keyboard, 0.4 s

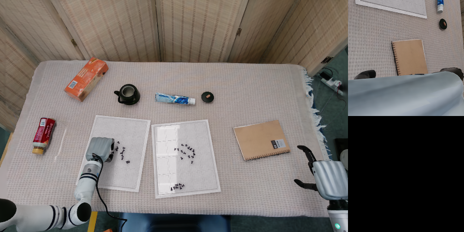R 402 679 132, -43 77 48, 3 -52 86, 103, tips -17 69 145, -20 159 147, -29 79 93, -42 84 75, -56 85 63. L -281 853 223, 30 95 7, -1 -7 100, 17, tips 6 98 114, 25 117 142, 24 81 82, 39 86 72, 57 83 68. Camera 875, -2 91 42, 100 2 0

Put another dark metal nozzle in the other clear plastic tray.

L> f9 q1 z7
